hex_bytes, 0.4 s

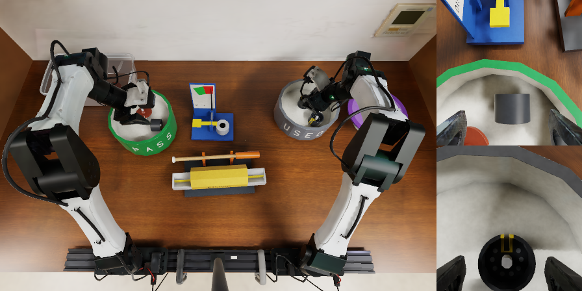R 319 704 479, -35 85 38, 71 -3 70, 62. L -220 628 375, 57 82 5, -1 7 -100, 62. Camera 785, 0 92 39, 100 0 0

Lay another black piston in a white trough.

7C880387383E7F680B523800800800800800800545
